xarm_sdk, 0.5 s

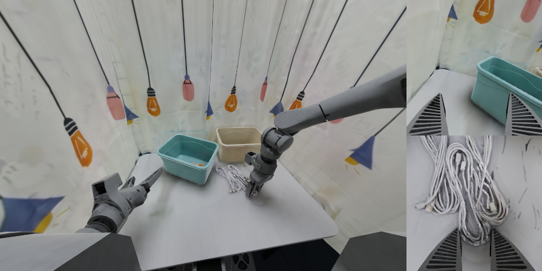R 232 -238 16, 1 0 -100, 43 -90 0, 58. L 213 265 172, 93 2 -37, 14 -94 30, 119. Base. Camera -120 26 591, 84 -1 -54, 0 -100 1
right.set_servo_cartesian([231.9, -238.1, 16.1, 179.8, -0.4, 25.3])
right.set_gripper_position(409)
left.set_servo_cartesian([213.3, 264.7, 172.4, 141.2, -61.6, 43.4])
left.set_gripper_position(843)
base.move(0.0, 0.0, 0.0)

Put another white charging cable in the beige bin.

right.set_servo_cartesian([230.9, -236.5, 21.4, 180.0, -0.4, 25.6])
right.set_gripper_position(117)
left.set_servo_cartesian([213.2, 264.7, 172.6, 141.3, -61.6, 43.4])
